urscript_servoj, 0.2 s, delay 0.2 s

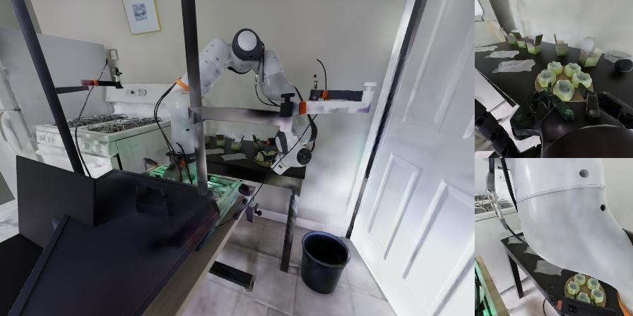R joints -39 40 -27 -126 83 94 15, 369 -303 41, 75 54 -39, 58 -82 -2, 65. Camera -618 -512 446, 85 37 -38, 40 -92 0
servoj([-0.6853, 0.7053, -0.4747, -2.1997, 1.4451, 1.6343, 0.2699])
rq_move(57)

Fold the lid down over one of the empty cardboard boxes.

servoj([-0.6831, 0.6747, -0.5052, -2.1971, 1.3974, 1.6273, 0.2910])
rq_move(31)
